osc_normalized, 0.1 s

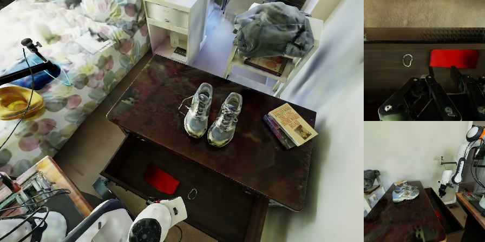R 349 -246 -78, 20 8 -98, -27 96 3, 35. Camera 378 -298 709, 35 30 -89, 66 -75 1

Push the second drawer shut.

[-0.017, -0.049, -0.014, 0.010, -0.014, -0.003, 0.20]
